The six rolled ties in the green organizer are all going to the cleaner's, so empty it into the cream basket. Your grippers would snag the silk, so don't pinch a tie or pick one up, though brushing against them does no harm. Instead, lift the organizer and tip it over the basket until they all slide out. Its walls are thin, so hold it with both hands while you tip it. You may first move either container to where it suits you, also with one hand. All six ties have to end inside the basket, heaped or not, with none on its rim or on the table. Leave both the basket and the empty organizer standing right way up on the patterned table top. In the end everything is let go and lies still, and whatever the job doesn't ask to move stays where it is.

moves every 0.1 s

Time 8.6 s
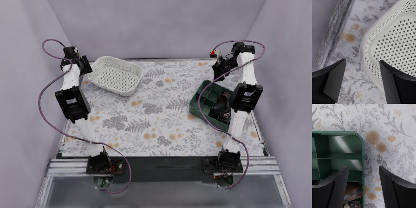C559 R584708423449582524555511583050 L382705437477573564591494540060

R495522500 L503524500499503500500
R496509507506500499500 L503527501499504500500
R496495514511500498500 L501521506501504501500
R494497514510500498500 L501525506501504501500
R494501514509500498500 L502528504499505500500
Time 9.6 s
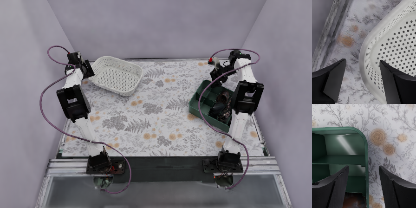C559 R583717421448582524557512581050 L381715439477571566592494540060

R491519514504498498500 L503528502497504499500
R491520514504498498500 L504527501497504499500
R491520513503498498500 L504525500497504499500
R492520512503498497500 L505523499497504499500
R493521511502498497500 L505521498497504499500
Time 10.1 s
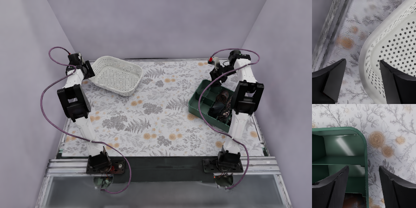C559 R583717422447581526558511581050 L381717440476571566592494539060

R493521511502497497500 L505520498496504499500
R493521510502497497500 L504520498496504499500
R493521510502497497500 L504520498496504499500
R493521510502497497500 L504518498497504499500
R493521510501497497500 L503512498498503499500
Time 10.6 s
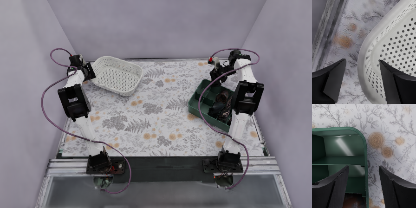C559 R583717422447580527558511581050 L382721440479573565593494537060

R494521510501497496500 L502505499
R494521509501497496500
R494521509501497496500 L500497501
R494521509501497496500 L499498500
R494521509501497496500
